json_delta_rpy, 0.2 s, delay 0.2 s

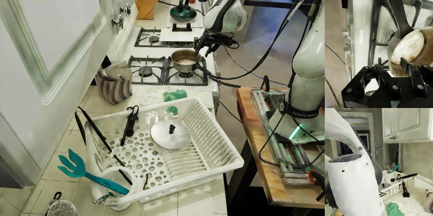R 329 -408 95, 20 -18 -96, 97 13 18, 49. Camera 474 644 684, 4 -73 -68, -100 -6 0

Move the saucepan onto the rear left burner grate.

{"arm": {"position": {"x": 1.2, "y": -0.5, "z": -3.8}, "rotation": {"roll": 0.0, "pitch": 0.1, "yaw": -0.1}, "grip": 0.41}}
